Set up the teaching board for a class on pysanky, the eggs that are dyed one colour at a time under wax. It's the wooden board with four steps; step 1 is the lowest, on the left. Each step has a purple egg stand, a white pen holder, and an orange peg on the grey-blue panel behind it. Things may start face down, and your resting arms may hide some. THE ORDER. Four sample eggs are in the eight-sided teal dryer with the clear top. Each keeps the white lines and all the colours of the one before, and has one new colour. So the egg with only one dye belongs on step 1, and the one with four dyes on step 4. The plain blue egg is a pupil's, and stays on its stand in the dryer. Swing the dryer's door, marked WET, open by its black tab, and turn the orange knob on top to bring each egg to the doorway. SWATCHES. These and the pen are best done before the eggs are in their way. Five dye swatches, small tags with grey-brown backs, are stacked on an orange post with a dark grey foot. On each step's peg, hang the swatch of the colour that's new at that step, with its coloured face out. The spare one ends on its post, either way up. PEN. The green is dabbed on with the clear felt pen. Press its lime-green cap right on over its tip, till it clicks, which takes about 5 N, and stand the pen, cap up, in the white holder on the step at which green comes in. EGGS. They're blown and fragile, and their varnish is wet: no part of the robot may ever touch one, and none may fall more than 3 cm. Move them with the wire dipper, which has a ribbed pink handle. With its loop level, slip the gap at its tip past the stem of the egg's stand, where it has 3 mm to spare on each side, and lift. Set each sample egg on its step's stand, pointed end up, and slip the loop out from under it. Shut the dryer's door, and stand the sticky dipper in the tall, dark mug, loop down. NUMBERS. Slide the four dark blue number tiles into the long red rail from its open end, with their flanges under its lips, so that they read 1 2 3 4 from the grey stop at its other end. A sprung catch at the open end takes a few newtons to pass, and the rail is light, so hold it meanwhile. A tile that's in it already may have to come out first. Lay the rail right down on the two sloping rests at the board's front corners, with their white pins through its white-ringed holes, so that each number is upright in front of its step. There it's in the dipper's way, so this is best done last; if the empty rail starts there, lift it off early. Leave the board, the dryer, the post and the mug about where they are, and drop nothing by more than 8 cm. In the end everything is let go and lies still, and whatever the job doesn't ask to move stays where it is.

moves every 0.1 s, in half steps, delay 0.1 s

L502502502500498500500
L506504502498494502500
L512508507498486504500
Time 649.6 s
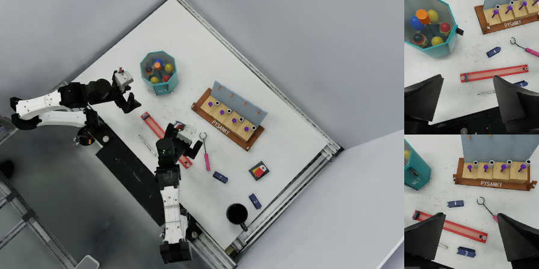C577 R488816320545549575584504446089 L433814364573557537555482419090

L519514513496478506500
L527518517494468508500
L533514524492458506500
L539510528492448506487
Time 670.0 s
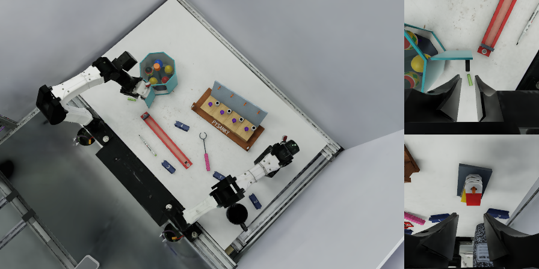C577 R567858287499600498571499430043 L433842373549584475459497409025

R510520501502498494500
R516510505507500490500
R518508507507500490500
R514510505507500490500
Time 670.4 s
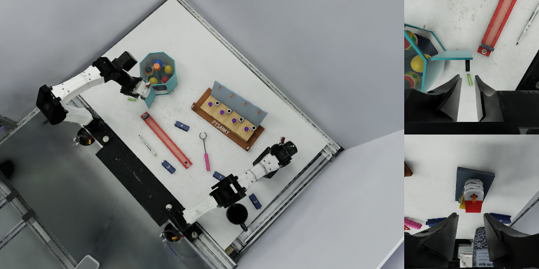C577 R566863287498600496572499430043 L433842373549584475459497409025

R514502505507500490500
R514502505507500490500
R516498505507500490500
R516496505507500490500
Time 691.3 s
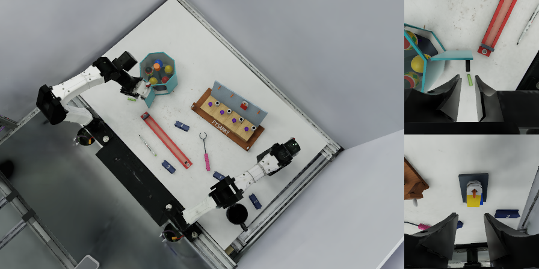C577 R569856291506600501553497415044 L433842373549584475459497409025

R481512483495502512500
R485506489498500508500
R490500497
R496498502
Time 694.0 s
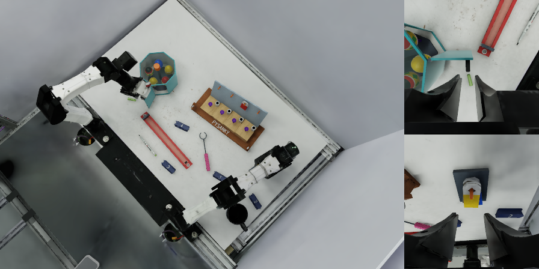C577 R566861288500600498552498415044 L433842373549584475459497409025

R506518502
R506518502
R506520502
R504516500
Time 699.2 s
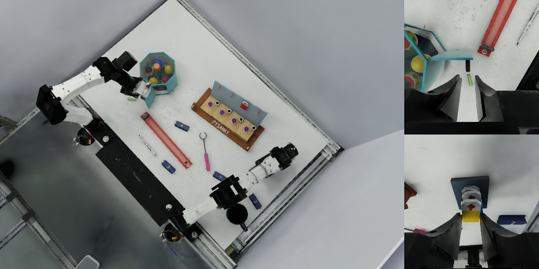C577 R567865288501600498551498414029 L433842373549584475459497409025

R500460500
R500466500
R502470500
R502474502
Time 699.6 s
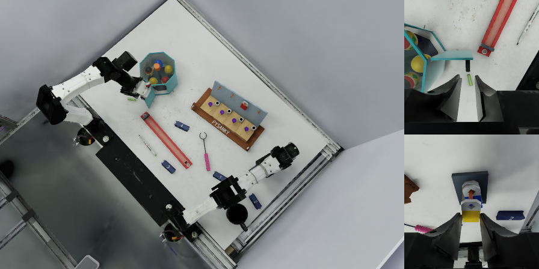C577 R567862288500600498551498414029 L433842373549584475459497409025

R502476502
R504476504
R506478502
R504480502
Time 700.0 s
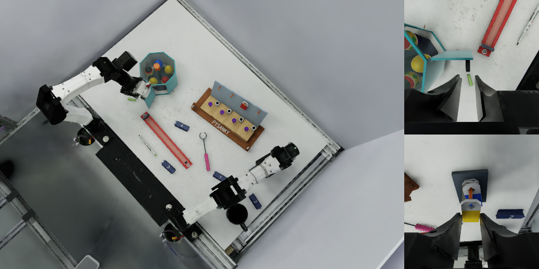C577 R567861288500600498551498414029 L433842373549584475459497409025

R502488500
R498494500
R500494500
R502496502
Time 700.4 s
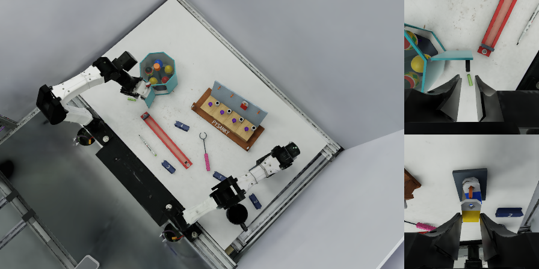C577 R567860288501600498551498414029 L433842373549584475459497409025

hold
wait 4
R496496508
R491494514502498496490
R480490531506496492490
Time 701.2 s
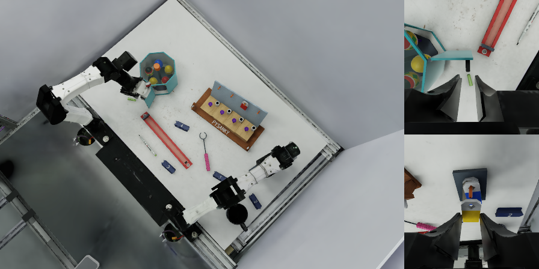C577 R567859288501600498551498414029 L433842373549584475459497409025

R467484550511494487490
R452476572515490483490
R450466586519488477490
R460466582519490477490
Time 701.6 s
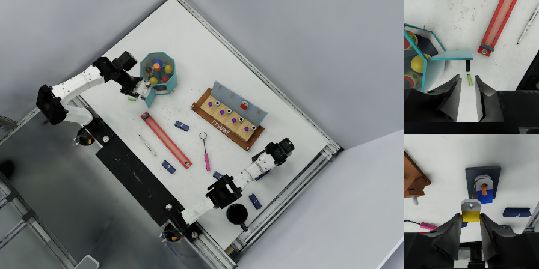C577 R562859293504600501553498415029 L433842373549584475459497409025

R462472580521492477490
R462478580521494477490
R456480582521494477490
R466480568517494481490
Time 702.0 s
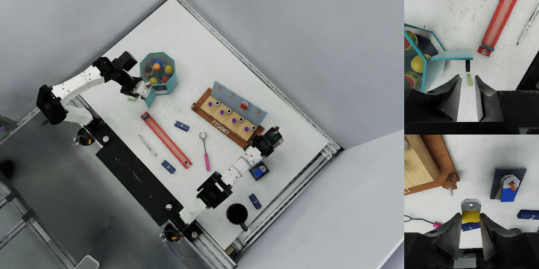C577 R554855305512599509558500418029 L433842373549584475459497409025

R468476572519494479490
R470476571519496479490
R462478574519496477490
R467478566517494479490
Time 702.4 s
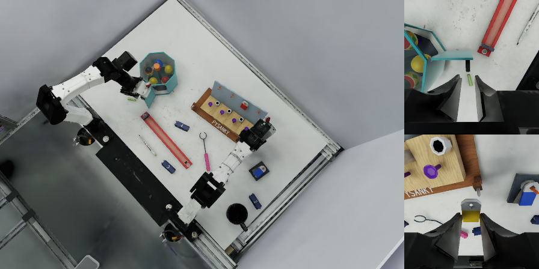C577 R548853315519597517561502421029 L433842373549584475459497409025

R466474568517494477490
R470472571519496477490
R466472574519496475490
R471476565517496479490
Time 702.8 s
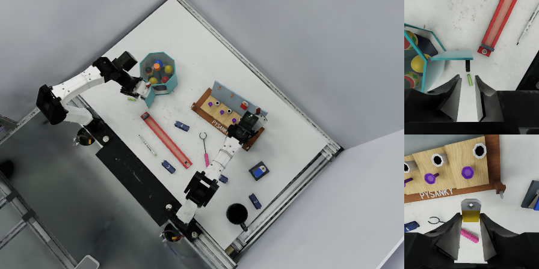C577 R542850324524594523565502424029 L433842373549584475459497409025

R469474566519496477490
R470472569519496477490
R464468576521496473490
R471470567519496477490
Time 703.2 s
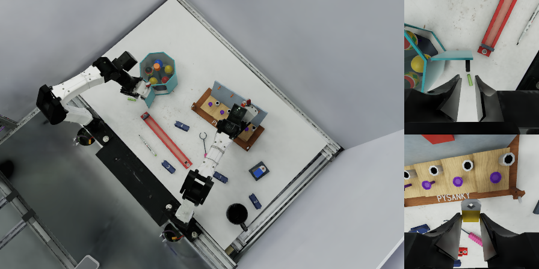C577 R535848335531590531568502427029 L433842373549584475459497409025

R470466569521496477490
R472464571523496475490
R468460580525496473490
R472462571523496477490
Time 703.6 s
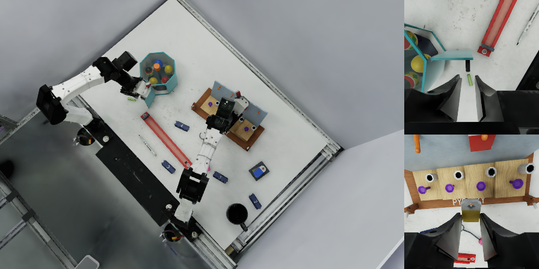C577 R528846344536585538572501430029 L433842373549584475459497409025

R470462577523496477490
R476460581523498475490
R473458593527498473490
R471466601527496473490
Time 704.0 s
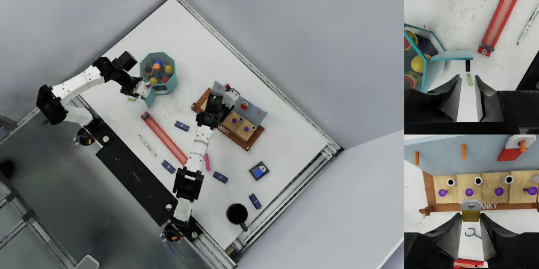C577 R522843351540581544575500433029 L433842373549584475459497409025

R475486595523496477490
R488496583519498479490
R501498562515502483490
R507494554515502485490
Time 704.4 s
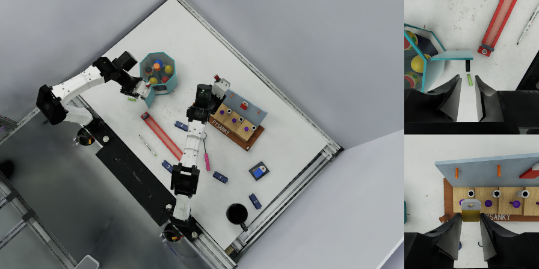C577 R516840363544572553578499437029 L433842373549584475459497409025

R507492552515500487490
R505494554515500487490
R501500552513500487490
R502504546511498489490
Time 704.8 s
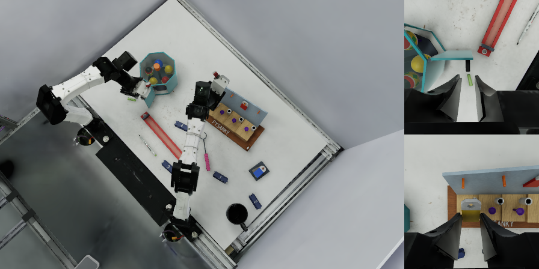C577 R516840368547569556577500436029 L433842373549584475459497409025

R506506540509498488490
R512504539509498488490
R512502535509500490490
R512502531509500490490
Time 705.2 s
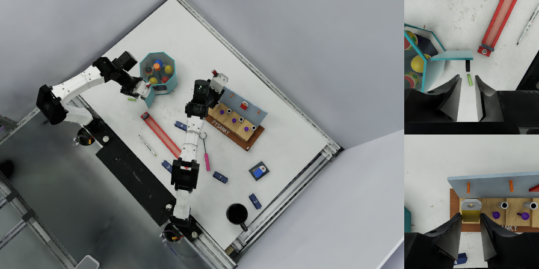C577 R516841371547567557578500437029 L433842373549584475459497409025

R513502529507500490490
R513500525507500490490
R513500525507500490490
R511502521507500490490
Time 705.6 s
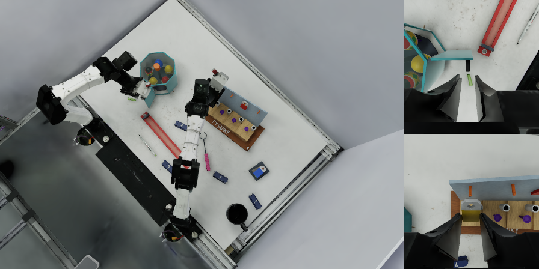C577 R516841372547567558578500437029 L433842373549584475459497409025

R511502521507500490490
R511502521507500490490
R511504519505500490490
R509506514502500492490
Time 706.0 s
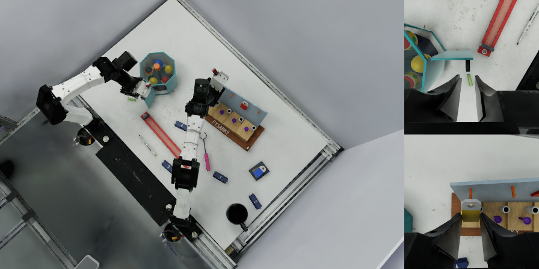C577 R517841373548565559578500437029 L433842373549584475459497409025

R505506510
R502502504
hold
R498494502
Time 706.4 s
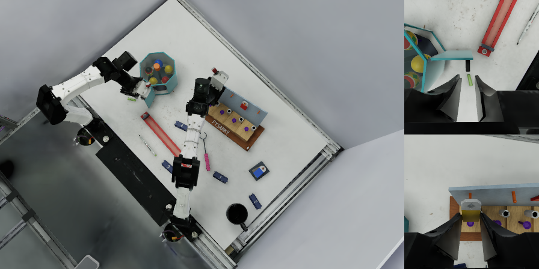C577 R518842375550564559577498437029 L433842373549584475459497409025

R496496500
R496496500
R496498500
R496496500
R496496500
R498498500
R498498498
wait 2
R500504498
R500510500498500502490
R500516500
R500524500496500502490
R500522500
R500528500
R500534500494500502490
R500534500494500502490
R500538500492500504490
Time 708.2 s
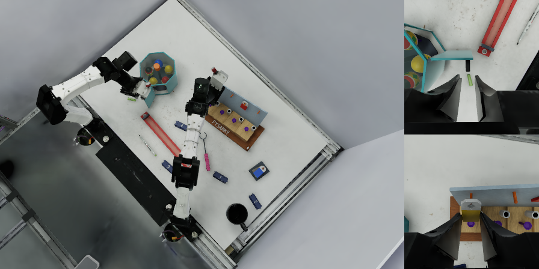C577 R518843375550564559578497437029 L433842373549584475459497409025

R500540500492500504490
R500534500494500502490
R500526500
R500518498
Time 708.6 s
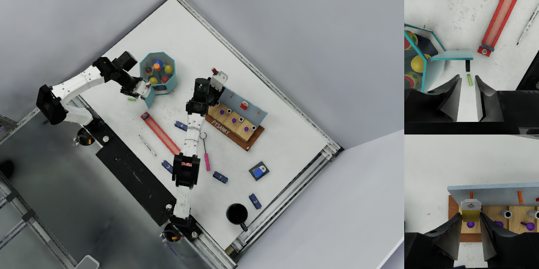C577 R518846375550565557578496437029 L433842373549584475459497409025

R500518498
R500518498
R500516498
R500516498
R498516498
R498516498
R498514498
R498514496
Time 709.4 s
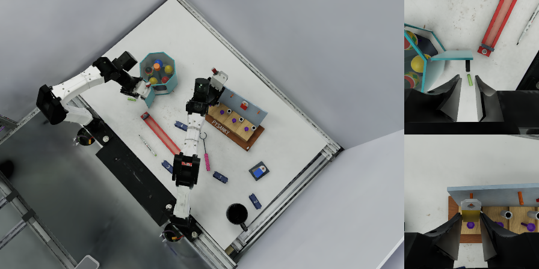C577 R518846375550565557577496437029 L433842373549584475459497409025

R498514496
R496514496
R496512496
R496512496
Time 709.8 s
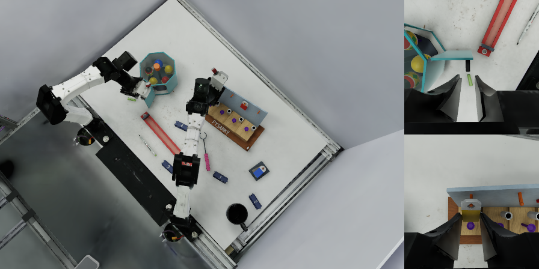C577 R518846376550564558577496437029 L433842373549584475459497409025

R496512494
R496510494
R498510494
R498510494
R498510494
R498510494
R498510494
R498510494
R498510494
R498510494
R498508494
R498508496
R498508498500500500490
R500506500504500496490
R502506502508500494490
R502504502512498491490
R502502502517498487490
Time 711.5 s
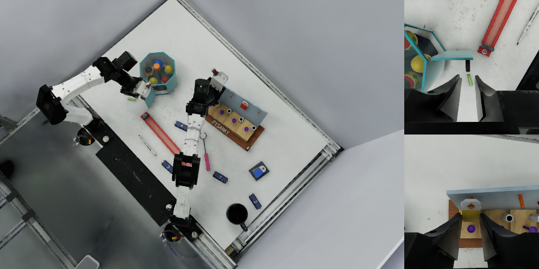C577 R519847377552561560577498436029 L433842373549584475459497409025

R502502504519498483490
R504500506523498479490
R506500506523500475490
R506498506523500475490
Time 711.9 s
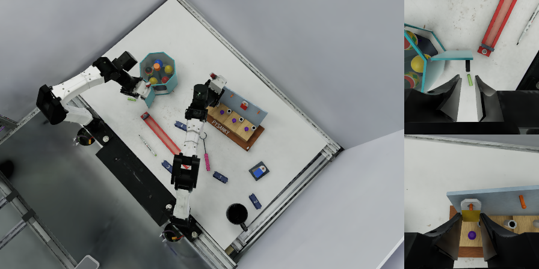C577 R520848378555550567577501436029 L433842373549584475459497409025

R504496506519500477490
R504494504515500479490
R502492502509500482490
R500492500507500486490
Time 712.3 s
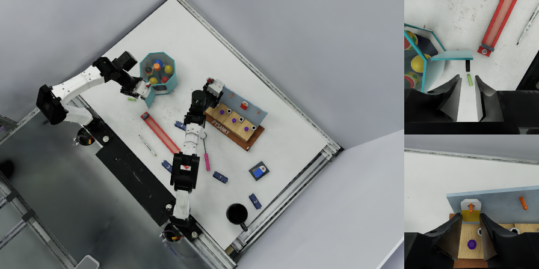C577 R521849379559537572577501437029 L433842373549584475459497409025

R500492500503502490490
R498494498500502492490
R498492498500502494490
R496494498
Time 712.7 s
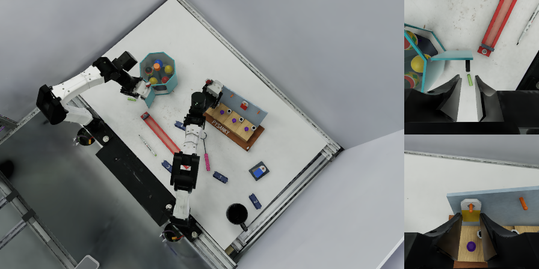C577 R521849379559534573578500437029 L433842373549584475459497409025

R496494498500502496517
R496494498500502496517
R496496498500502498516
R506474508508504496500
